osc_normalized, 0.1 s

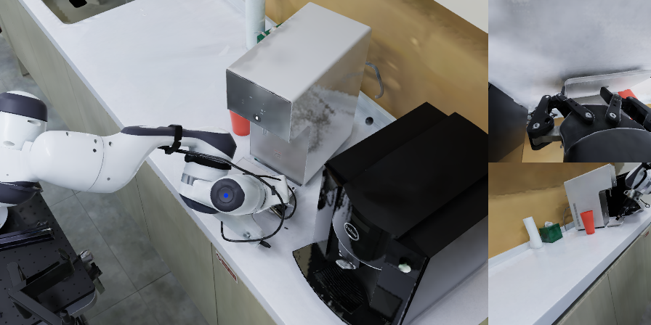R 648 -435 20, 60 29 -74, -27 95 15, 80. Camera 79 -1126 1193, 37 53 -76, 82 -57 0

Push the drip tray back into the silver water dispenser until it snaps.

[0.012, 0.005, -0.003, 0.000, 0.000, 0.000, -0.67]
